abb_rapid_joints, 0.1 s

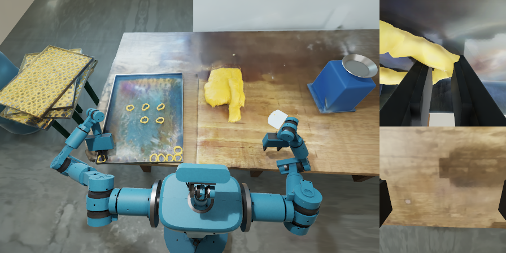R joints 148 -70 60 112 69 -142 -116, 378 -422 86, 0 -1 -100, 3 -100 1, 72. L joints -120 -41 123 -100 -80 125 -47, 307 578 20, -55 -7 -83, 14 -99 0, 13. Camera -148 23 1215, 50 3 -86, 4 -100 -1
T_ROB_R: MoveAbsJ [148.3,-70.4,60.0,112.1,69.4,-142.3,-116.4], vmax, fine, tool0;
T_ROB_R: g_MoveTo 72.0;
T_ROB_L: MoveAbsJ [-120.2,-40.8,122.5,-99.9,-80.4,125.2,-46.6], vmax, fine, tool0;
T_ROB_L: g_MoveTo 12.6;

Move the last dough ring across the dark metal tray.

T_ROB_L: MoveAbsJ [-120.2,-40.8,122.5,-99.9,-80.3,125.2,-46.5], vmax, fine, tool0;
T_ROB_L: g_MoveTo 0.3;
